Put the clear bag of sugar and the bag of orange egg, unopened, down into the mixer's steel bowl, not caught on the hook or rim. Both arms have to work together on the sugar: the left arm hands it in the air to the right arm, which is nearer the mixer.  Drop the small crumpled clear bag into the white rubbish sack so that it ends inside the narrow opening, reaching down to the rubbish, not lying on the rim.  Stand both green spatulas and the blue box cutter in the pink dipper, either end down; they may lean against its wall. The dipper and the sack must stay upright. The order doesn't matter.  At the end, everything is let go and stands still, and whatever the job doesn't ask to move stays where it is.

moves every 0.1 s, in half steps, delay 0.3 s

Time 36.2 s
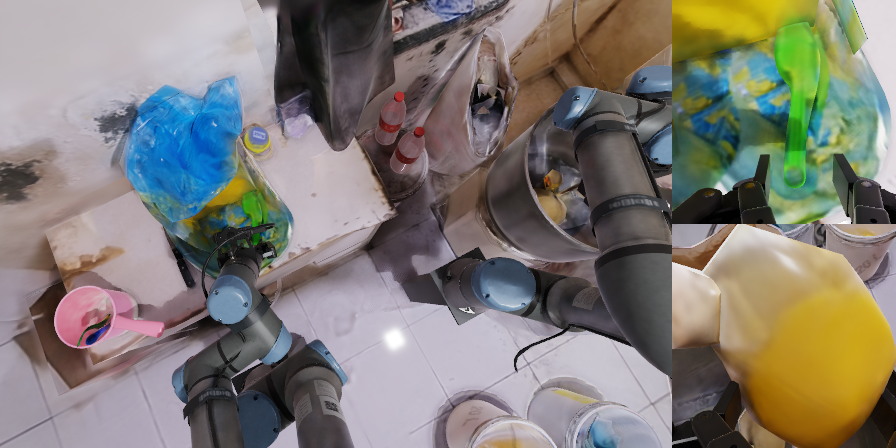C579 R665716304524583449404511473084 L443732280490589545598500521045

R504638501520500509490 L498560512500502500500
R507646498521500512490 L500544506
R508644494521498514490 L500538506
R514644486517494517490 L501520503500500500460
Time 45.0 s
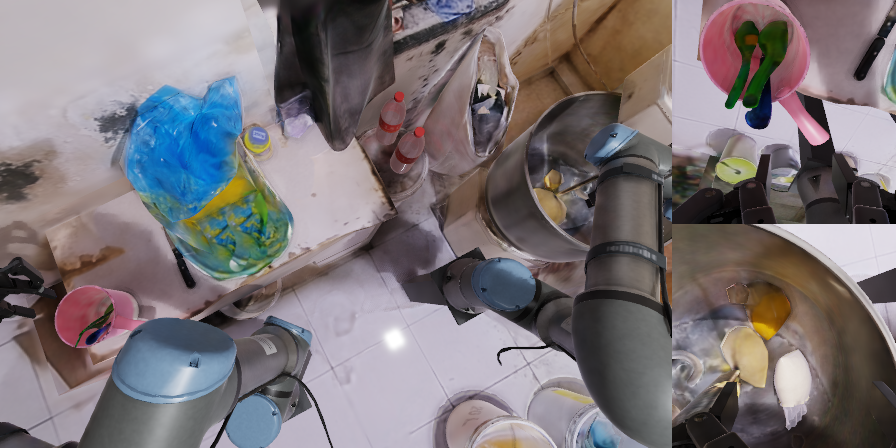C579 R664715304502599488403499477088 L357677243529592473568500573044

done
